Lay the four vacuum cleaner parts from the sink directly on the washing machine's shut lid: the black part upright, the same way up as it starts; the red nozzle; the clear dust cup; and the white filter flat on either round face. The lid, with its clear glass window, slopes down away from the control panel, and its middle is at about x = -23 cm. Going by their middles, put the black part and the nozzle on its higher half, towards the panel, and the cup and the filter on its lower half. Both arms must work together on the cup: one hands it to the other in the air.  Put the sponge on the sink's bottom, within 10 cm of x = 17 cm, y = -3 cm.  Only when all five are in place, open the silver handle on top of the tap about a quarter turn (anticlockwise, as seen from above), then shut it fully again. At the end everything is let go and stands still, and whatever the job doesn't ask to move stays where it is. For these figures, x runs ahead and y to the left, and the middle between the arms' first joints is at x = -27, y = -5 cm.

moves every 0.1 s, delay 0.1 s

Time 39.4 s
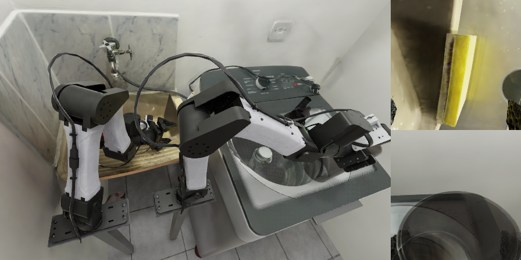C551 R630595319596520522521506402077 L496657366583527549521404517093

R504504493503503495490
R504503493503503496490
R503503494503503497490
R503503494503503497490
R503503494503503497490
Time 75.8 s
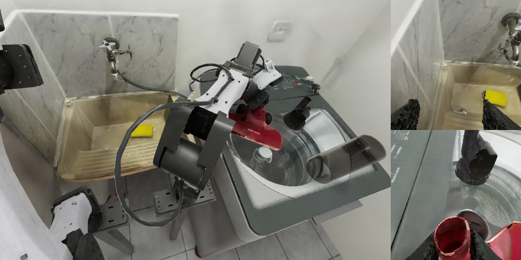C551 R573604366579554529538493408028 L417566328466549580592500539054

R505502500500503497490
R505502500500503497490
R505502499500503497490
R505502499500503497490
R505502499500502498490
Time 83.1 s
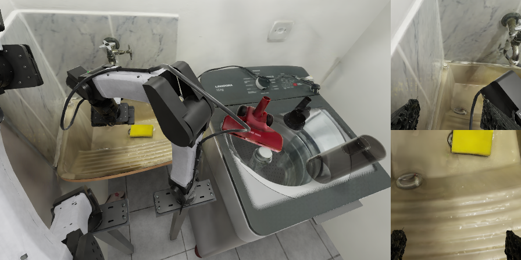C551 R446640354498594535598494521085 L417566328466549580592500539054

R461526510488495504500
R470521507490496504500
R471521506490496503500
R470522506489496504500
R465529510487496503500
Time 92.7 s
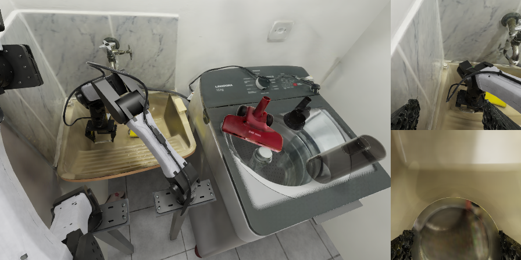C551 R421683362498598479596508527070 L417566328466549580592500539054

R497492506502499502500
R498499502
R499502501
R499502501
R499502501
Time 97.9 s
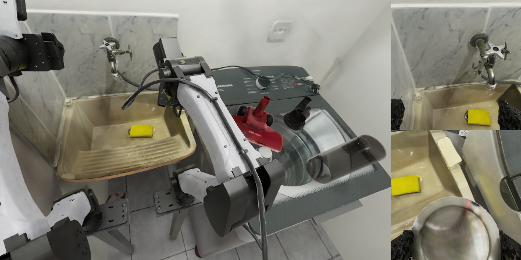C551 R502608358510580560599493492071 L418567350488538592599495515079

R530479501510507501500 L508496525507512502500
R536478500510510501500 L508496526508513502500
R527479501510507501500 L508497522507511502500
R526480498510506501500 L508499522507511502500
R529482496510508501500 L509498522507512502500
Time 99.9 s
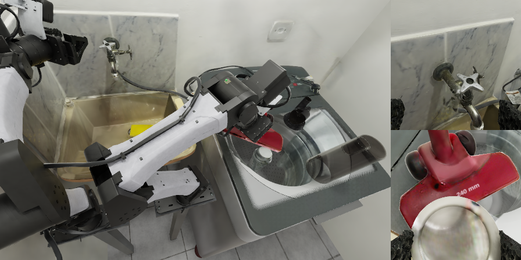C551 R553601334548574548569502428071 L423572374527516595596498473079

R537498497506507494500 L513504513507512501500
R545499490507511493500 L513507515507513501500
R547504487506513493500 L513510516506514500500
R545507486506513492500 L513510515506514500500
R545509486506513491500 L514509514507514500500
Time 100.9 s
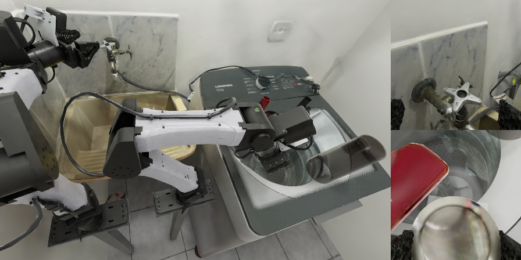C551 R573618319557576530540507409071 L428577384549503587587505451079

R530513485504512489500 L508503502502505499500
R528519483503513490500 L507504502500504499500
R526515485503511490500 L506507502499503499500
R525510488502509489500 L506509503498503498500
R524507490502507489500 L504509503498502498500
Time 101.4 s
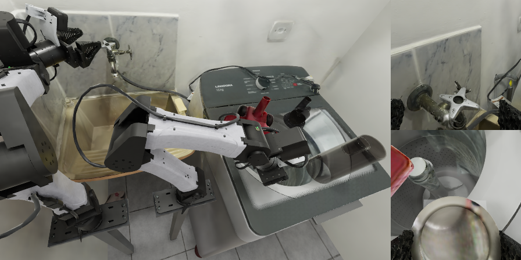C551 R577628314560576525529509405071 L429576385553500585585508447079

R522505492501506489500 L502507502
R520503493501505489500 L500503501
R518499495501504490500
R517498495501504490500
R516499496501503491500
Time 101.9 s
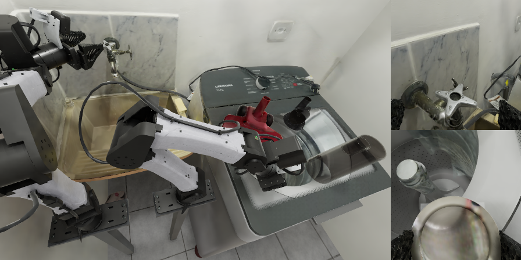C551 R579633312562575524526509404071 L430578385554501584584505446079

R515502496501503491500
R514503496501503491500
R514502496501503491500
R514498497501503491500
R512498497500502493500
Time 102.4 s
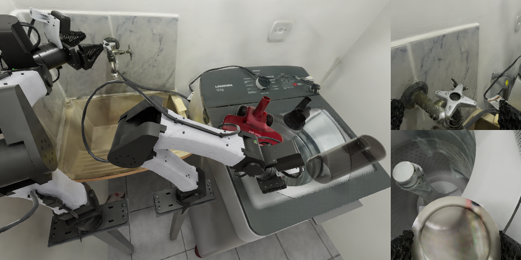C551 R581635312564574523525509404071 L430578385554501584584505446079

R510498497500502493500
R510498497500502494500
R509498498500502494500
R509498498500502494500
R508497498500502494500
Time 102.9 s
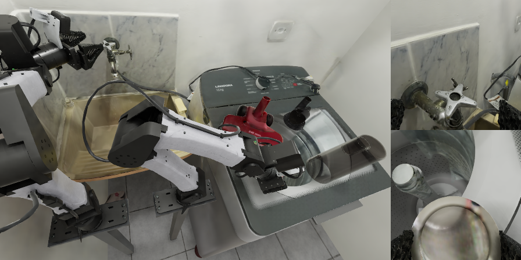C551 R582635312565573523525509404071 L430578385554501584584505446079

R506497498500502495500
R505497498500502497500
R503497498
R502498499
R502498499
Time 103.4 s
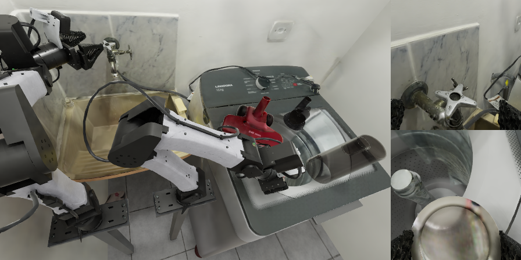C551 R583635311567570523524508403071 L430578385554501584584505446079

R501498499
R501498500
R501498500
R501498500
R501498500
R501498501
R501498501
R501498501
R501498500
R501498500500499499520
R500498501500499499520
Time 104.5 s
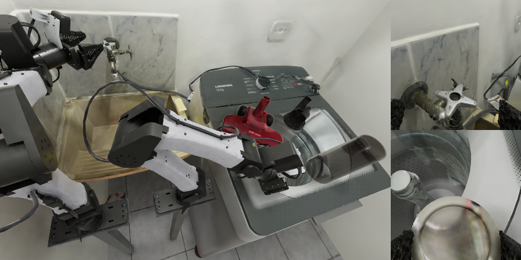C551 R583635311568570522523508403074 L430578385554501584584505446079

R500498501500499499513
hold
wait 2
R497488500 L506506508500507501500
R495477499 L512511517500513502500
R494463499 L516514522500518503500
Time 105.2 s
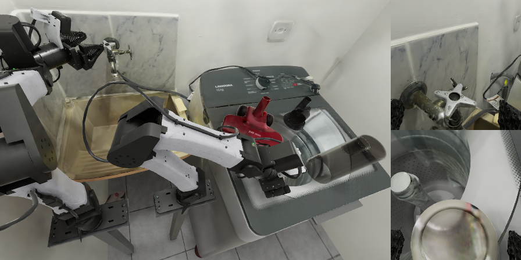C551 R583634311569569522523507403089 L431579387556501583582505444079

R494454500 L517513520502519504500
R493463501500499503500 L514506511503515504500
R491469502500499506500 L513503506504513504500
R491470502500499507500 L512501505503511504500
R493467503500499507500 L511503506502510503500
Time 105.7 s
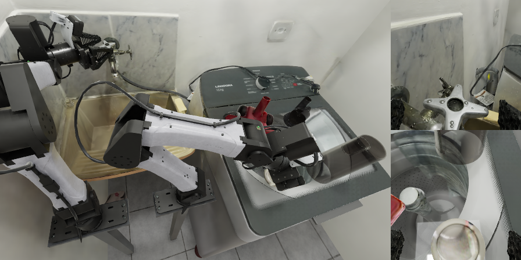C551 R584616310572565522523507403089 L436584394570503571571506430079

R494477503500499507500 L508505504501507502500
R493484503500499508500 L504507501499505500500
R492489503500500508500 L502505500498503500500
R493487503500500507500 L501504500
R494487503500500506500 L500503500
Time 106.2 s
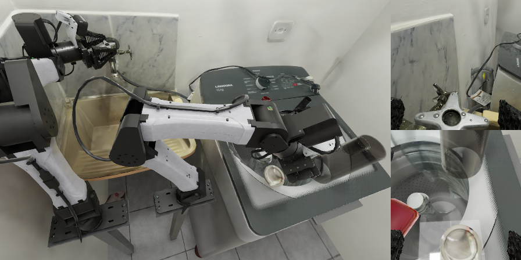C551 R585604311572566522523507403089 L438584396575503567566510426079

R495491503500500506500 L500503500
R495494502500500506500 L500503500
R495496502500500506500 L500503501
R495495502500500505500 L499502501
R496494502500500505500 L499501500
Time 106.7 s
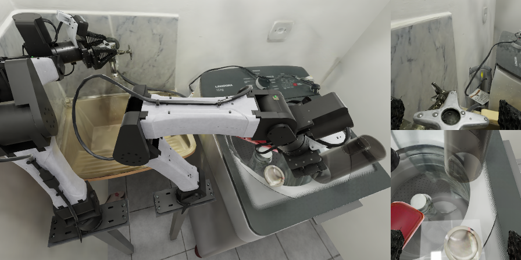C551 R584599311571567522524507403089 L439585396576504565565509424079

R496494502500500505500
R497497502500500505500
R496500502500500505500
R496503502500500505500
R496502502500500504500
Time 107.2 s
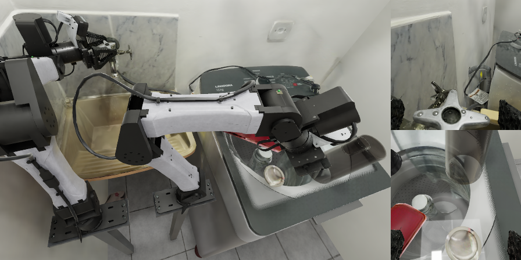C551 R584597311571567522524507403089 L439585396576504565565508424079

R497501502500500504500
R497501502500500504500
R497501501500500503500
R497502500
R498502500
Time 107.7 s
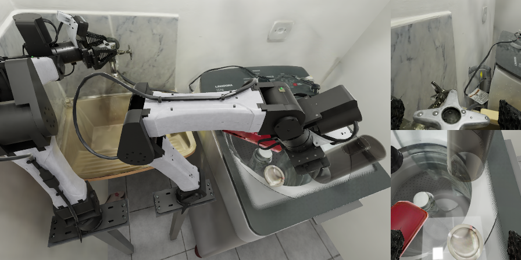C551 R584597312569569523524508403089 L439585396576504565565508424079

hold
hold
hold
hold
L501500500501500500495
L501500500501500500495
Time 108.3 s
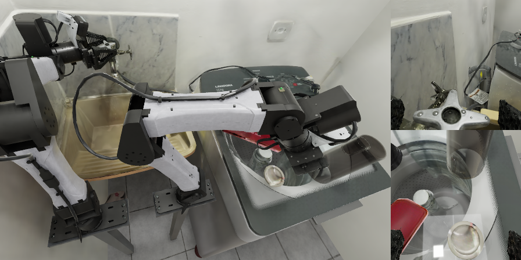C551 R583598312568570522524508403089 L439585396576504565565508424079

L500500500501500500490
L500500500501500500490
L500500500500500500490
L500501500500500500490
L500502500499500499490
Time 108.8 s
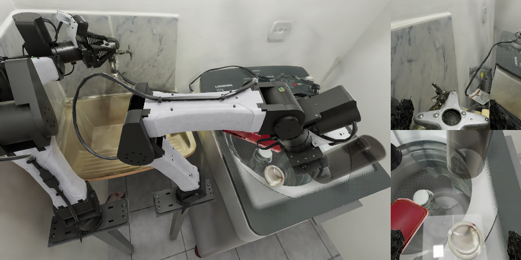C551 R583598312568570522524508403089 L439584396576504565565509424062

L500501500499500499490
L500502500499500499490
L499502501499499500490
L499502501499499500490
L499502501499499500495
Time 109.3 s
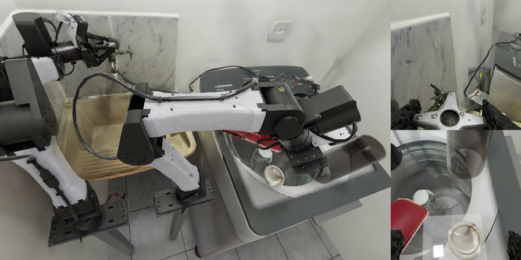C551 R583598312568570522524508403089 L439584395576503565564509424053

L499502501499499500495
L499502501499491499495
L498501501500483497505
L497501501499476496500
L496501501499474496500
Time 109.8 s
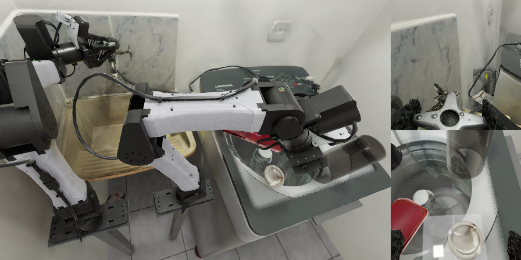C551 R583598312568570522524508403089 L438584396570502571571508430053

L496501501499474496500
L496501501499474496500
L496501500499474496500
L496501500499474496500
L496501500499474496500
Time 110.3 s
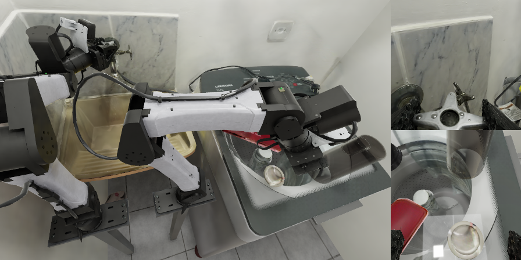C551 R583598312568570522524508403089 L437584396543499590590504457053

L496502499499474497500
L496502499499474497500
L496502499499473497500
L496502499499473497500
L496502498498473497500
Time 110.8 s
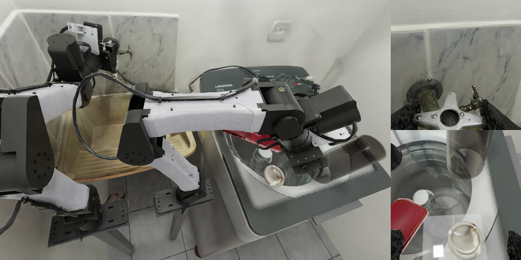C551 R583598312568570522524508403089 L436584397512498599599500488053

L496502498498473497500
L497502498498473497500
L497502497498473497500
L497502497498474497500
L497502497498474497500
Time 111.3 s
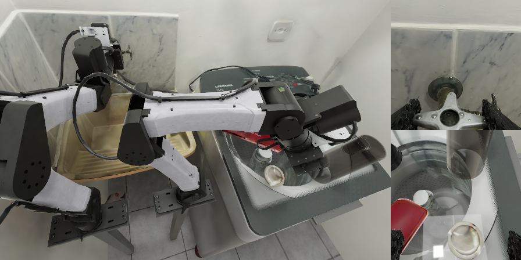C551 R583598312568570522524508403089 L435584396479498598598495521053

L498502496498474497500
L498502496498473497500
L498502496498473497500
L498502496497473497500
L499502496497473497500
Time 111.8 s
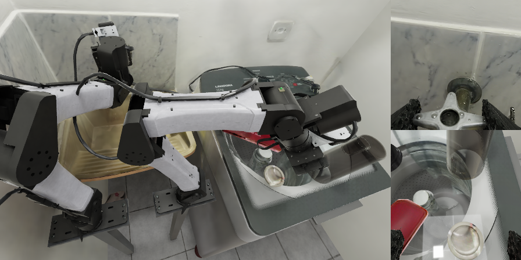C551 R583597312568569522524508403089 L434584396449500586585490551053

L500502496497480498500
L501502496497488500500
L502502497497495501500
L503501498497497501500
L503501498497497501500
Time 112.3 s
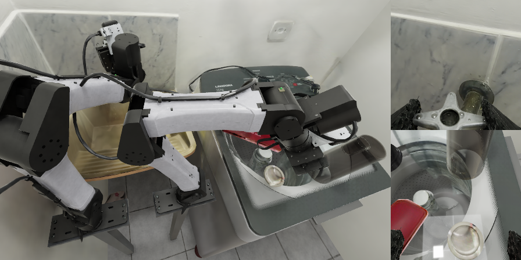C551 R583597312568569522524508403089 L433584395435501576575488565053

L503501498497497501500
L502501498497497501500
L502501498497498501500
L502501498
L503500498
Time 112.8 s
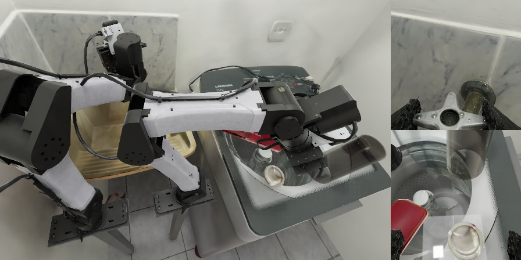C551 R583597312568569522524508403089 L433584395433501574574488567053

L503500498
L502500498
L502500498
L503500498498508502500
L504500499498516503500
L505500499498524505500
L505501499498529506500
L506501500498531506500
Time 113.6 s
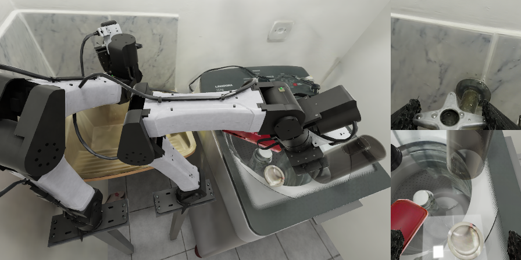C551 R583597312568569522524508403089 L433584395442501581581489558053

L507501499499531506500
L508501499499532507500
L508501499499533507500
L508502499499533507500
L508501499500533506500
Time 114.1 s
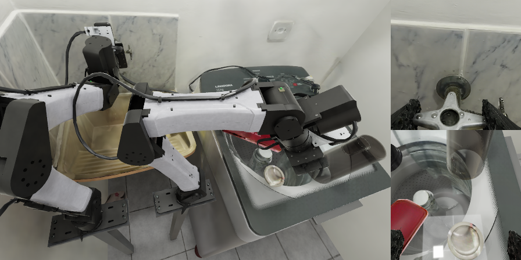C551 R583597312568569522524508403089 L435584396472500596596494528053

L508501498500533506500
L508501498500533506500
L508501498500533506500
L507501498500532506500
L507501497500532505500
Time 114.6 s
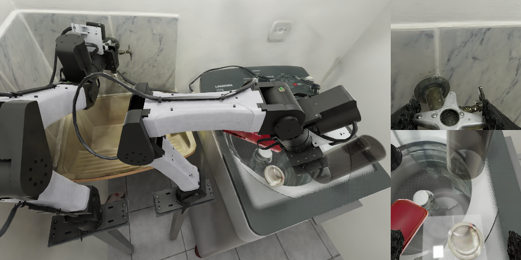C551 R583597312568569522524508403089 L436584396507499600600499493053

L507501497501532505500
L507501497501533505500
L506501497501532505500
L506501497501532505500
L505501497500531505500
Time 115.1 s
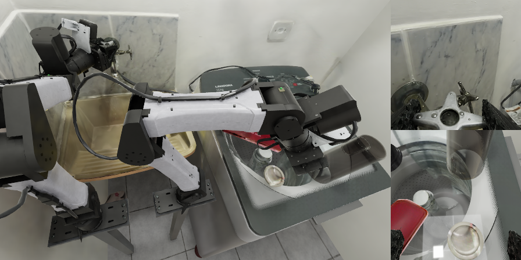C551 R583597312568569522524508403089 L437584396542500591591504458053

L504501497500530504500
L502501497500529504500
L502501496500528504500
L501501496500528504500
L500501497500519503500
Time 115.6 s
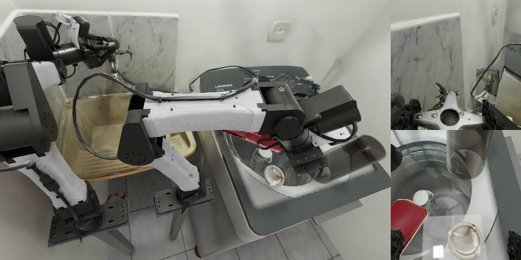C551 R583597312568569522524508403089 L439584396573503569568509427053

L500501498500511501500
L498501498501504501500
L498500498502504501500
L498500498502503500500
L498500498502503500500
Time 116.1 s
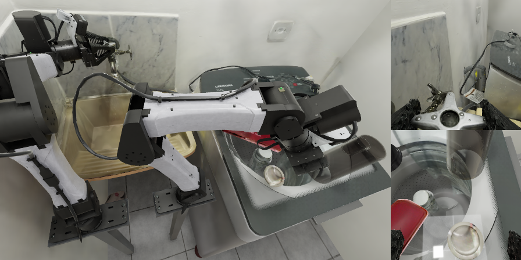C551 R583597312568569522524508403089 L439584395579505561561508421053

L498500499502503500500
L498500499502503501500
L498500499
L498500499
hold
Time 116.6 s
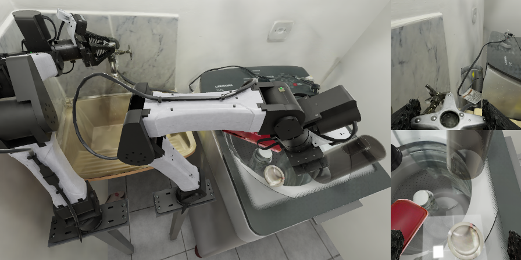C551 R583597312568569522524508403089 L439584395581504559558508419053

hold
L500500499501500501527
L500500499501500501527
L500499499500500500517
L501496497
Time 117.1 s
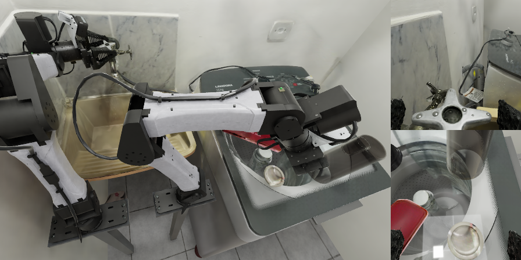C551 R583597312568569522524508403089 L439586396581504559558511419078

L501495497
L501496497
L495488490499492498500
L489480484499484496500
L485475475500476496500
L484469472503471497500
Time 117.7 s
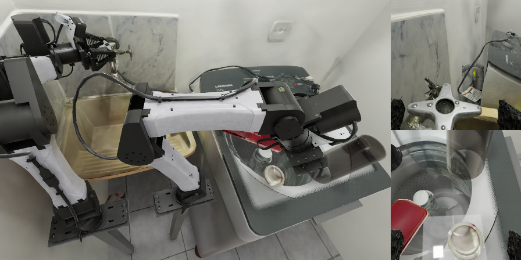C551 R583597312568569522524508403089 L438585393577504563563506422079

L485471474504471498500
L485477479503473498500
L484485485502476497500
L486493493501482497500
L487497494500484497500
